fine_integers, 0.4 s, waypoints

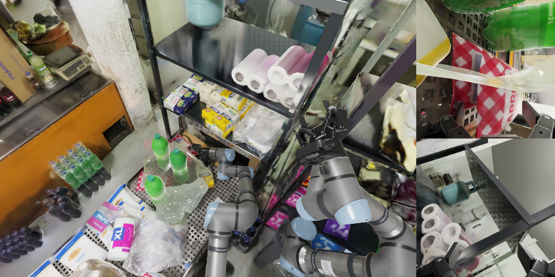R 239 -281 866, 72 -66 19, -41 -19 89, 88. L 804 -279 65, 87 27 -42, 41 13 91, 87. Camera 178 274 1341, 38 -45 -81, -76 -65 0
23926,-28074,86597,14271,2895,10410,8760,80374,-27907,6516,13174,17856,11350,8750

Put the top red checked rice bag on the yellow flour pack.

23926,-28077,86614,14269,2889,10415,8722,80864,-27720,6269,13132,17842,11362,8760
